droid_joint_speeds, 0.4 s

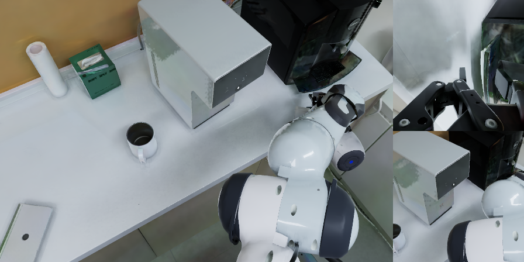R joints -32 45 -22 -96 127 149 -39, 522 -608 49, 75 -40 -53, 47 -25 85, 40. Camera 155 26 1019, 41 -23 -88, -48 -88 0

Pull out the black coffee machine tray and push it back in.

[-0.02, 0.19, 0.02, 0.28, -0.08, 0.06, 0.16, 0.52]
